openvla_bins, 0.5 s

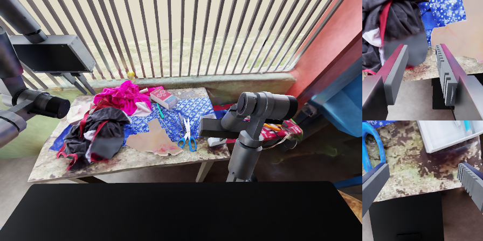R 148 84 551, 2 39 92, 100 6 -5, 57. L -333 -104 435, 0 50 87, 100 -1 0, 23. Base. Head 0 52. Camera 610, 0 -62 -78

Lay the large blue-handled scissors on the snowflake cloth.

128 128 128 128 128 128 154 128 128 128 128 128 128 61 145 138 127 128 128
